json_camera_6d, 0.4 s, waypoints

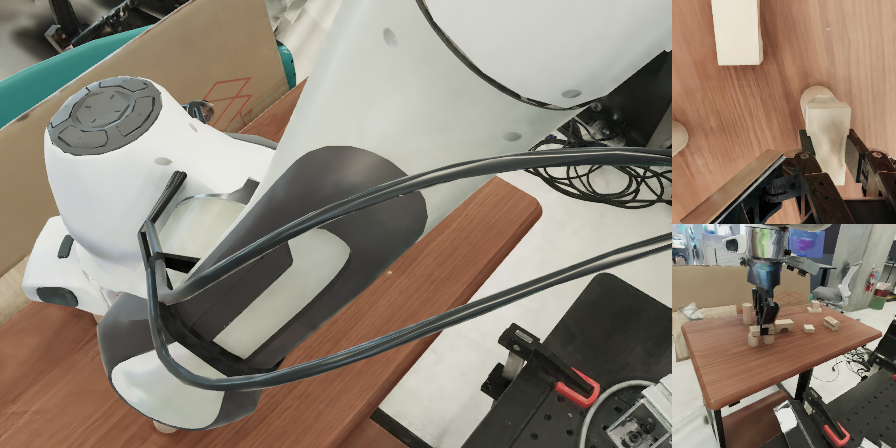R -138 144 774, 0 61 79, 61 63 -48, 28. Camera 749, 0 -61 -79
{"arm": {"position": [-0.138, 0.144, 0.774], "rotation": [0.790, -0.486, 0.374, 0.613, 0.628, -0.478], "gripper": 0.028}}

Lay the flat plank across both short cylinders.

{"arm": {"position": [-0.139, 0.144, 0.774], "rotation": [0.789, -0.488, 0.374, 0.615, 0.627, -0.479], "gripper": 0.000}}
